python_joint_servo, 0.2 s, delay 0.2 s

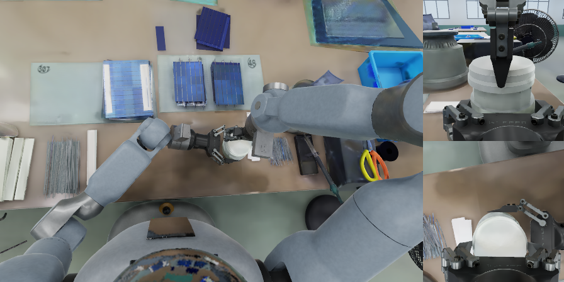R joints -100 -70 36 122 0 18 -18, 336 -234 110, 0 0 -100, 16 99 0, 86. L joints 44 -80 13 -82 -6 5 56, 332 -251 53, -10 -97 -23, -99 10 0, 90. Camera 137 11 934, 24 -18 -96, -4 -98 17
right.servo_j([-1.737, -1.226, 0.636, 2.126, 0.003, 0.306, -0.316])
right.gripper.move(0.086)
left.servo_j([0.774, -1.404, 0.223, -1.430, -0.103, 0.079, 0.976])
left.gripper.move(0.090)

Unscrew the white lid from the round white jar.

right.servo_j([-1.705, -1.221, 0.633, 2.131, 0.013, 0.336, -0.321])
right.gripper.move(0.076)
left.servo_j([0.774, -1.404, 0.223, -1.430, -0.103, 0.079, 0.977])
left.gripper.move(0.078)
